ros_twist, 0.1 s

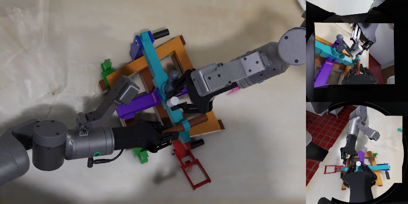R 349 31 172, -23 66 -71, 90 42 10, 18. L 295 23 117, 18 -95 -25, -66 -30 69, 17. Camera 178 198 848, 24 -18 -96, 1 -98 18

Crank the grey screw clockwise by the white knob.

right_twist: {linear: {x: 0.000, y: 0.000, z: 0.000}, angular: {x: 0.00, y: 0.00, z: 0.00}}
right_gripper: {position: 0.005}
left_twist: {linear: {x: 0.000, y: 0.000, z: 0.000}, angular: {x: 0.00, y: 0.00, z: 0.00}}
left_gripper: {position: 0.004}
